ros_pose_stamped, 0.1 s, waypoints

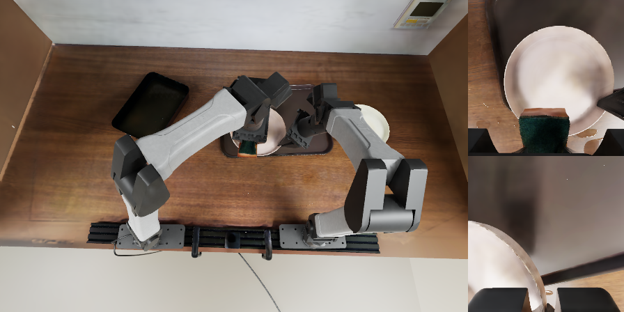R 278 -158 93, 22 38 -90, -46 -77 -44, 2. L 254 -49 170, 30 -6 -95, -13 -99 2, 39. Camera -31 1 808, 35 -1 -94, 0 -100 1
right_pose: {position: {x: 0.2780, y: -0.1576, z: 0.0929}, orientation: {x: -0.938, y: 0.260, z: -0.056, w: 0.220}}
right_gripper: {position: 0.0022}
left_pose: {position: {x: 0.2542, y: -0.0485, z: 0.1705}, orientation: {x: 0.985, y: -0.065, z: 0.156, w: 0.021}}
left_gripper: {position: 0.0388}

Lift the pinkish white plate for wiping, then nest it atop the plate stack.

right_pose: {position: {x: 0.2779, y: -0.1583, z: 0.0931}, orientation: {x: -0.938, y: 0.260, z: -0.053, w: 0.221}}
right_gripper: {position: 0.0000}
left_pose: {position: {x: 0.2476, y: -0.0385, z: 0.1752}, orientation: {x: 0.986, y: -0.057, z: 0.157, w: 0.018}}
left_gripper: {position: 0.0349}
